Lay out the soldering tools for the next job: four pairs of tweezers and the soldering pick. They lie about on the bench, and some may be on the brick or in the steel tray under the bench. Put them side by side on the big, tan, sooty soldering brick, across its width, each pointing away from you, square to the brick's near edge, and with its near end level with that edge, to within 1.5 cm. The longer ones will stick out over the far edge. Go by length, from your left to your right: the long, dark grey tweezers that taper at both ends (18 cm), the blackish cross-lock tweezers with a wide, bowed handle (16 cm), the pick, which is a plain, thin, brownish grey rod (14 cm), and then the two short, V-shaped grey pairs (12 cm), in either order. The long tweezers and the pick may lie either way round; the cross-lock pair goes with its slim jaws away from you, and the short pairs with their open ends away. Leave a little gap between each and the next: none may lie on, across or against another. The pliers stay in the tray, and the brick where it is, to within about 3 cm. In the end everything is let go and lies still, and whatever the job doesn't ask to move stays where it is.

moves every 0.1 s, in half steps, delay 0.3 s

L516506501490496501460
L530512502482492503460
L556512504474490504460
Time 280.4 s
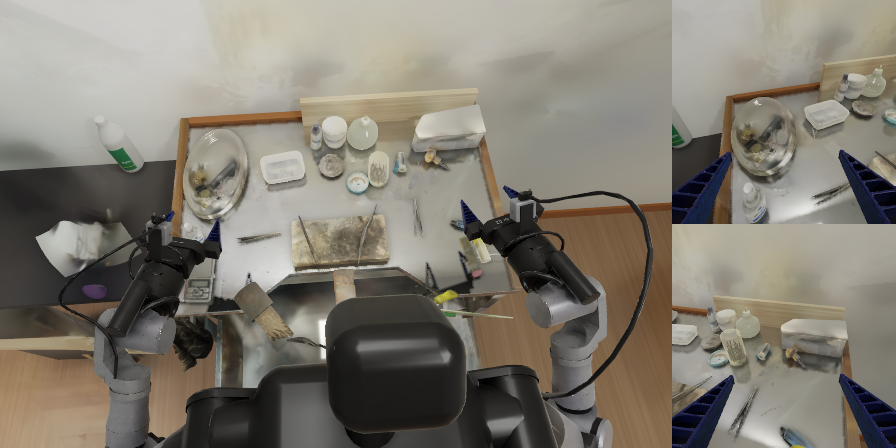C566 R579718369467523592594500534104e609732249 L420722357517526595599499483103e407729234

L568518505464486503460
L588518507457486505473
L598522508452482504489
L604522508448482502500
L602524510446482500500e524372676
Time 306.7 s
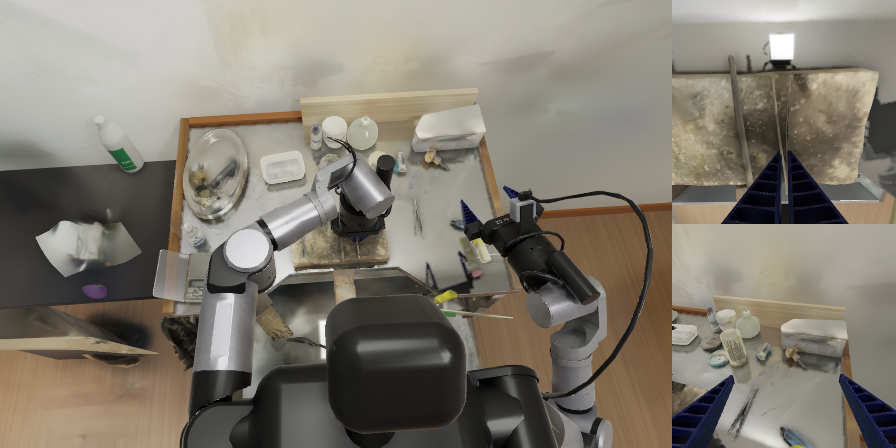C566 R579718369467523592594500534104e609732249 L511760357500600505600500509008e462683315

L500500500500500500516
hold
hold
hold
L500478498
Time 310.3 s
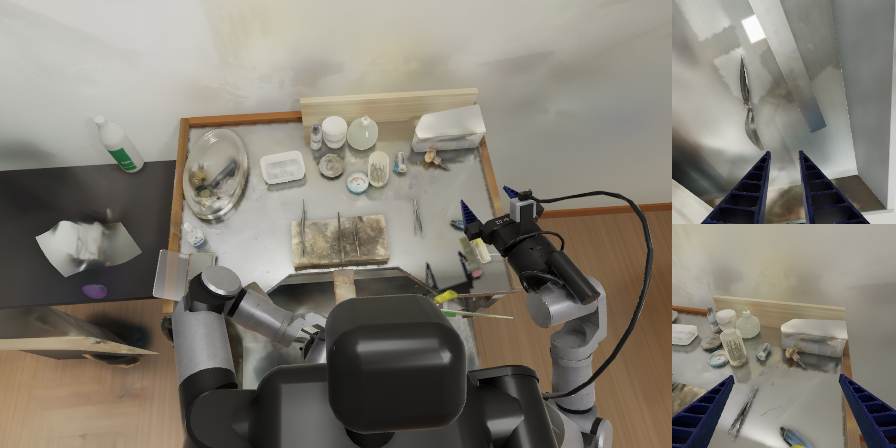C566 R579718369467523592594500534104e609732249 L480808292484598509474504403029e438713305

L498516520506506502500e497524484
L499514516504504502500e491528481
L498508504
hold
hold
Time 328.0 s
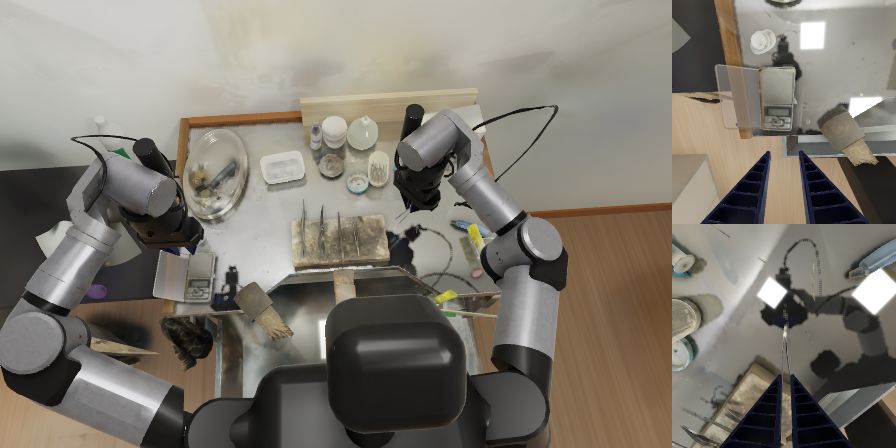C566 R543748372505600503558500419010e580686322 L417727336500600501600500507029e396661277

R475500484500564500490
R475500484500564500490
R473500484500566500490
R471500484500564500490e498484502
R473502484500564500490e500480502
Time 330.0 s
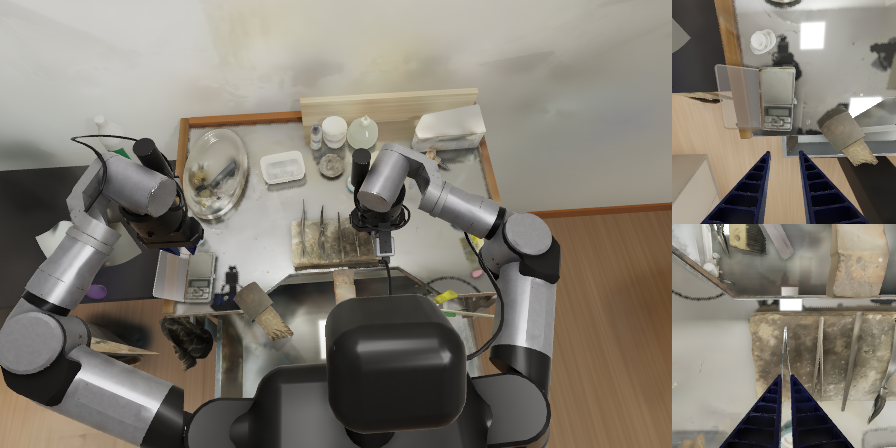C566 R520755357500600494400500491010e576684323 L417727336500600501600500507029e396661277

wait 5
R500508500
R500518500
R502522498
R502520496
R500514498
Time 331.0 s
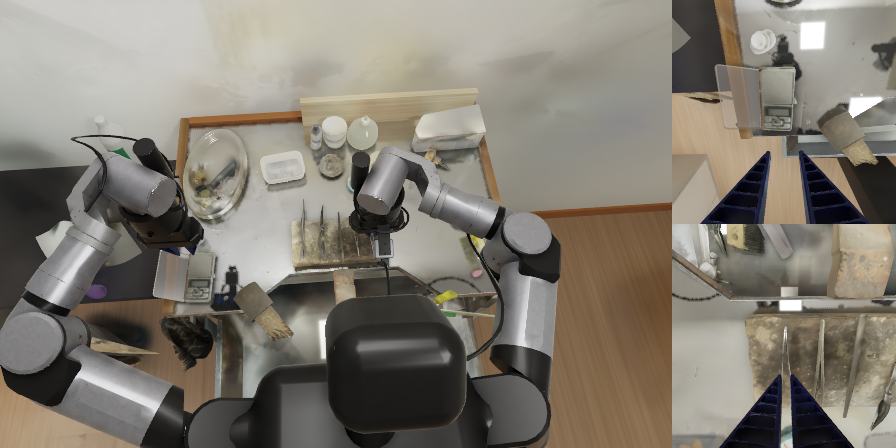C566 R520756358500600495400500491010e576683323 L417727336500600501600500507029e396661277

R500512498
R500508498
R502504498
hold
hold
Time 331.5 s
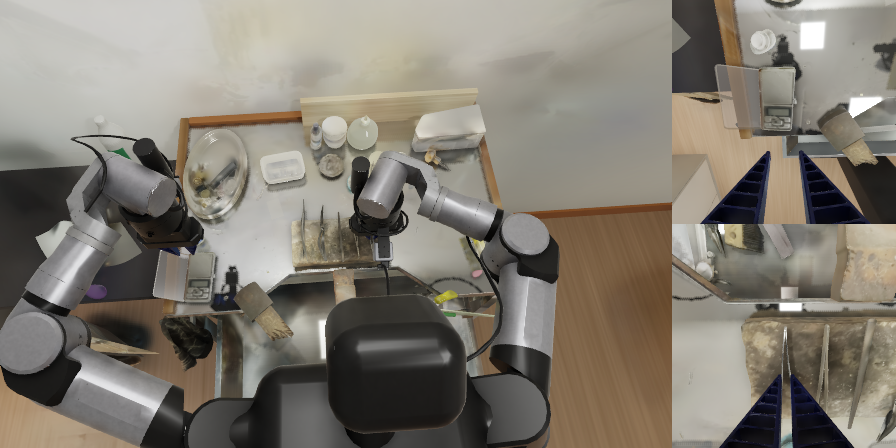C566 R520760357500600495400500491010e577685323 L417727336500600501600500507029e396661277

R500502500500500500520
R500502500500500500520
R500502500500500500515
hold
hold
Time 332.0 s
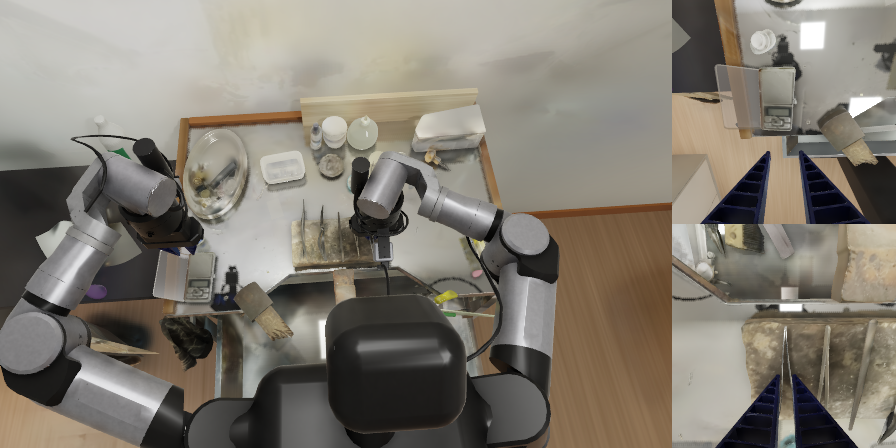C566 R521760357500600495400500491027e577685323 L417727336500600501600500507029e396661277

hold
R500478500
R500456500
R516430505
R534416507
R573428516502496500500
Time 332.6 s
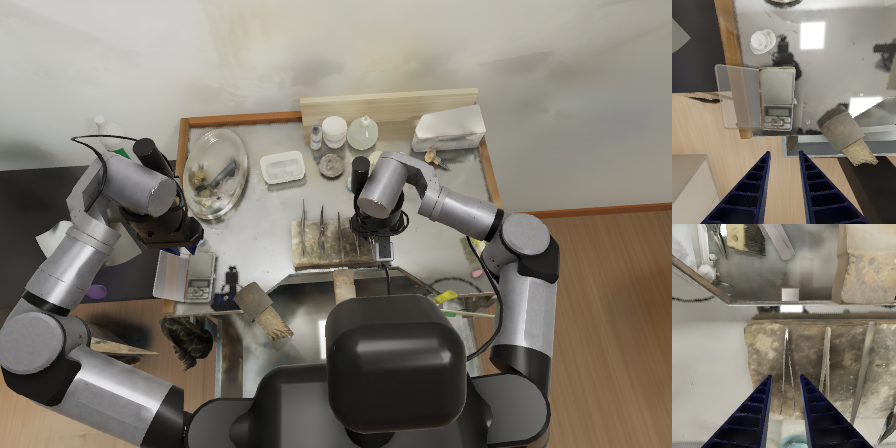C566 R521756357501600494400500491029e579683322 L417727336500600501600500507029e396661277

R603446520502494500500
R617462519500496500500
R609468517e567466469
R597472514500498500500e555466470
R587474515500496498500
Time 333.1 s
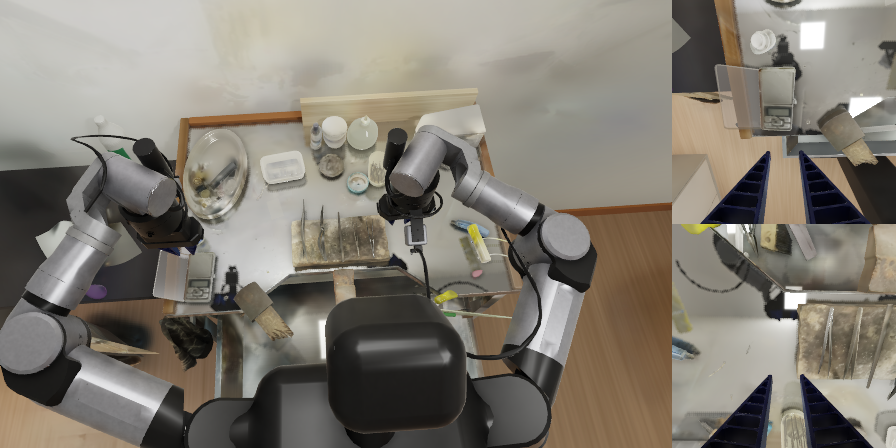C566 R541740361501600495401500487029e590675319 L417727336500600501600500507029e396661277

R569480512
R559482511
R544486505
R532490505500500500500
R516496501e507484493
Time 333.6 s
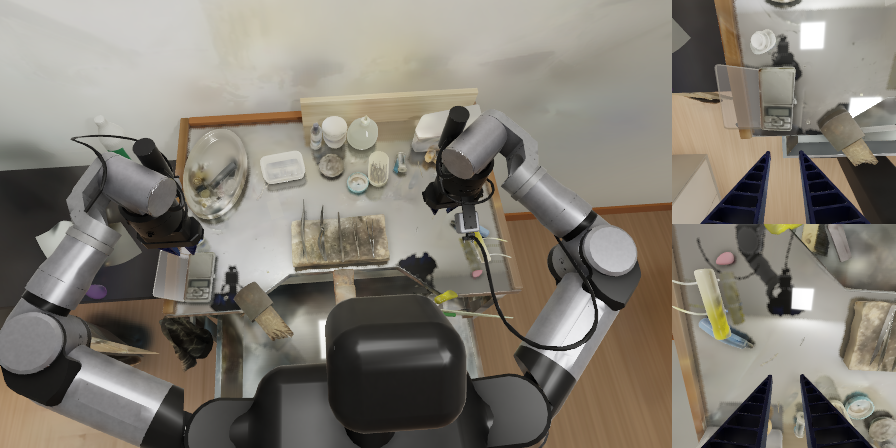C566 R562734364501600495401500484029e601669313 L417727336500600501600500507029e396661277

R506498500e504486494
R504496502
hold
hold
hold
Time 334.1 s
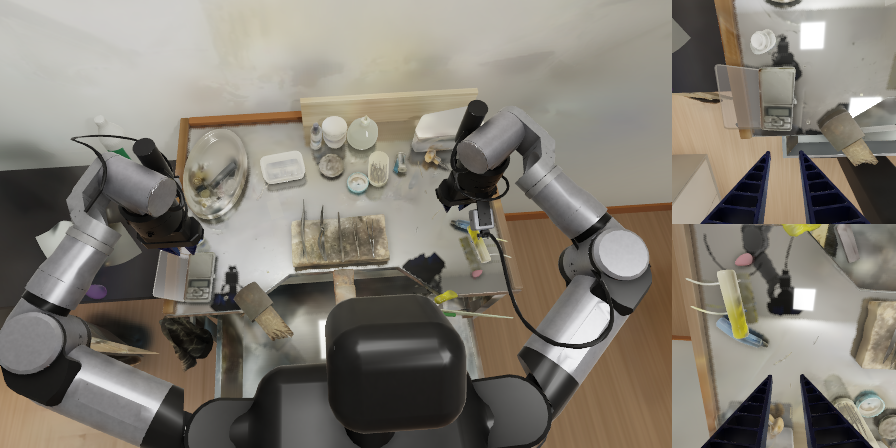C566 R566733364501600495401500484029e603667311 L417727336500600501600500507029e396661277

hold
hold
hold
hold
hold
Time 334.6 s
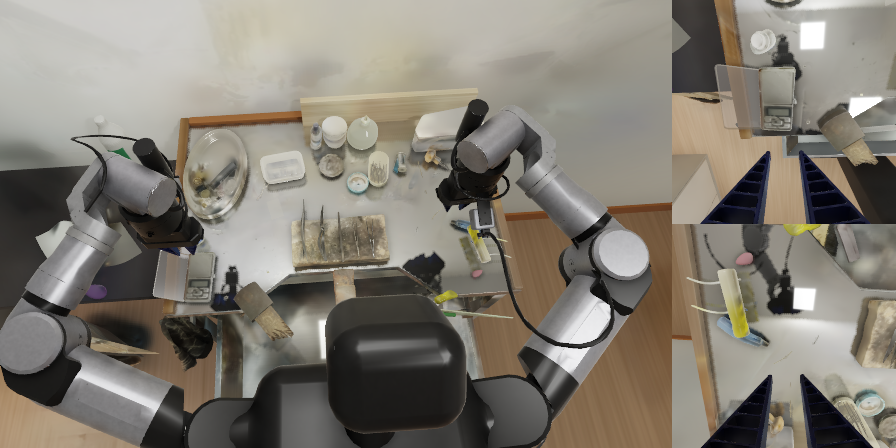C566 R566733365501600495401500484029e603667311 L417727336500600501600500507029e396661277

hold
hold
hold
hold
hold
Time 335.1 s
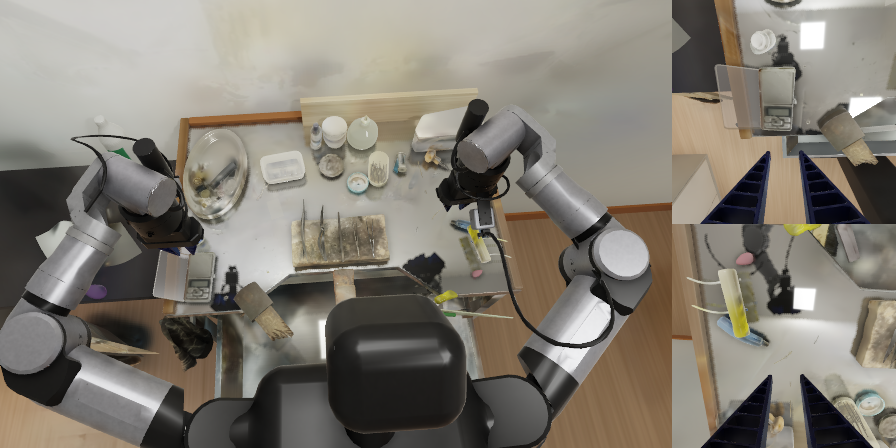C566 R566733365501600495401500484029e603667311 L417727336500600501600500507029e396661277

done
